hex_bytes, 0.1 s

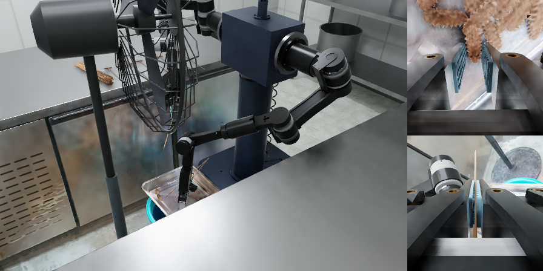R -124 781 1276, 5 61 -79, -66 61 43, 1. L -93 1171 1147, -11 99 -12, -14 -14 -98, 18. Camera 1522, 0 56 83, 100 0 0

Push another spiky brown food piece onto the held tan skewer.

800800800800800800FFF8008008007FE7F180CC69
